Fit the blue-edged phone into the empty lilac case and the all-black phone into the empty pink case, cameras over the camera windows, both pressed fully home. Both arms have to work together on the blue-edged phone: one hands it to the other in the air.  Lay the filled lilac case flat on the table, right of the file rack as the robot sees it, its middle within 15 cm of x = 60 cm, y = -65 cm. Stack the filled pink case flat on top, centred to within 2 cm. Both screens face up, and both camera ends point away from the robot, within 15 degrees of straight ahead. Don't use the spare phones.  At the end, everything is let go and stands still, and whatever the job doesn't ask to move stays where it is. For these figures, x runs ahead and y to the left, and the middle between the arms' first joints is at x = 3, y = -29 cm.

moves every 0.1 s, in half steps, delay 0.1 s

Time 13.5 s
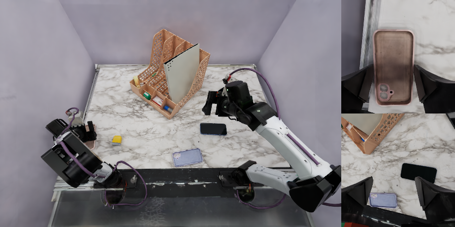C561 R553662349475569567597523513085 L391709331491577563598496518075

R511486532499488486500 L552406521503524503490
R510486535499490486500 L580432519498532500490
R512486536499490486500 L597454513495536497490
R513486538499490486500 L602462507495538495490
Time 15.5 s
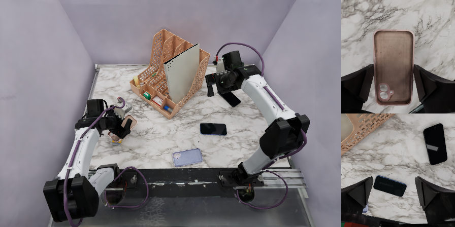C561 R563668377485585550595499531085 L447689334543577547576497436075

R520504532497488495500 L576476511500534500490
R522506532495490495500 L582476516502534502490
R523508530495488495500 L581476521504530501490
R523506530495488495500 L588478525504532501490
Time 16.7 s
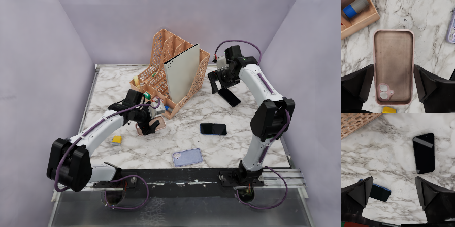C561 R571677389486590541590495542085 L483691337560578518536494407075

R522512515496492499500 L575488514508512498490
R520510516496490499500 L576490511508512498490
R523510521496490499500 L592492508508516498490
R521506520496492499500 L579492506508512498490
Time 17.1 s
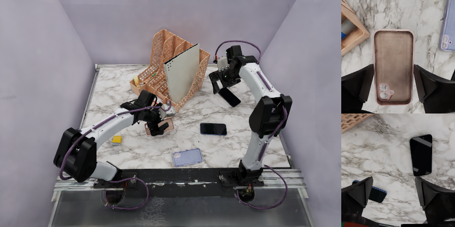C561 R574680392486591538589495545085 L494693337562578511525494403075

R522510517496492499500 L576496501508512498490
R522512514496490499500 L578496499508510498490
R522514517496490499500 L591500496508514498490
R520510514496492501500 L578496499507510496490
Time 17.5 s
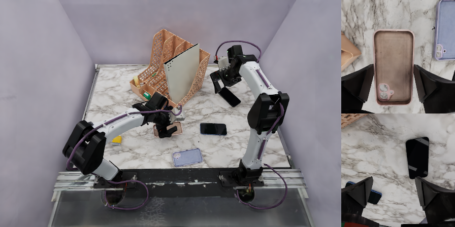C561 R577683395486592536588495548085 L504696334562578505515494401075

R522514515494492501500 L569510497507508496490
R524514515494490501500 L563522498509506496490
R527516519494490499500 L567534495507508496490
R533524519494488499500 L552536494505506497490
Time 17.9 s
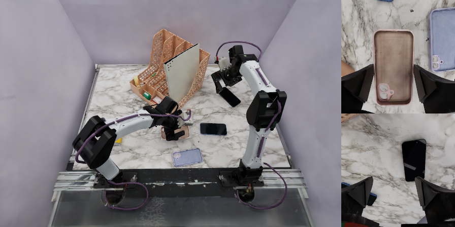C561 R579686398486593534586495550085 L514701331563578500507495400075

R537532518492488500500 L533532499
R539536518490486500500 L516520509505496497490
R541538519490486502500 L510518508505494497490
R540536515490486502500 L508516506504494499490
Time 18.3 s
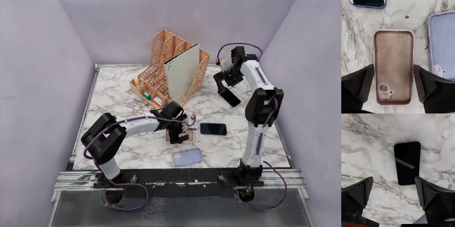C561 R585692402486594530584496554085 L518706330564577498502496400075

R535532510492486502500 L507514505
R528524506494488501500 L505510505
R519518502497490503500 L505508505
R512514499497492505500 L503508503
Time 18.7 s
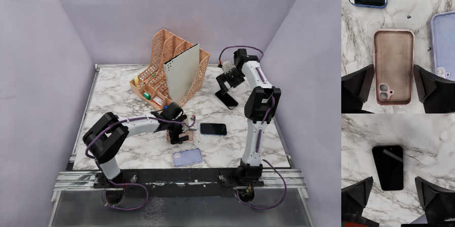C561 R590699404485596525582498557085 L519708330564577499503497400075

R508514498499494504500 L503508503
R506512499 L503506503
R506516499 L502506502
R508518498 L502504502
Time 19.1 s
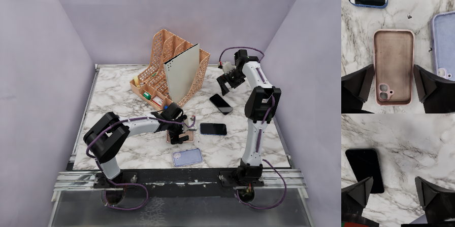C561 R591700404484596525581498559085 L519709331564576500503497400075

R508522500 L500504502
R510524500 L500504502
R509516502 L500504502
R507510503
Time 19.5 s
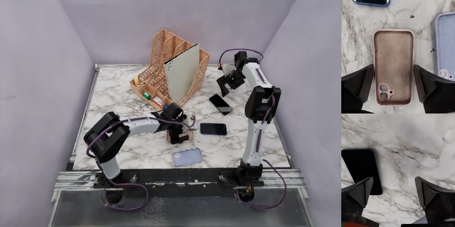C561 R591702403484596524580498559085 L519709331564577501505498400075

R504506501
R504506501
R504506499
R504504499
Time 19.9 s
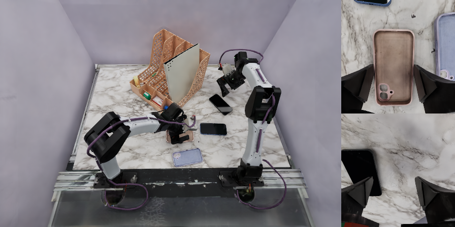C561 R592703404484596525580498559085 L519710331563577502506498400075

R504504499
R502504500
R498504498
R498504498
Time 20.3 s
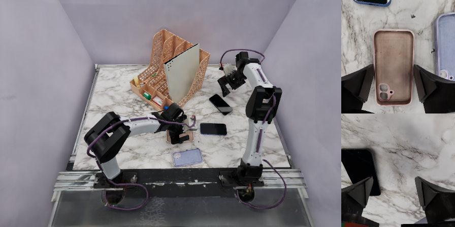C561 R592703404483595525580499560085 L519710331563577502506498400075

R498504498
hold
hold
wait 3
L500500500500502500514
